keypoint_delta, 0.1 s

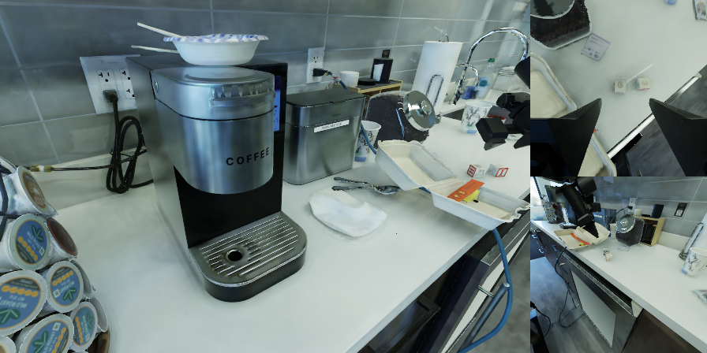R 614 267 642, 9 85 52, 100 -9 -3, 69. Camera 381, 0 49 87, 100 -1 0

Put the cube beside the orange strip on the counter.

done
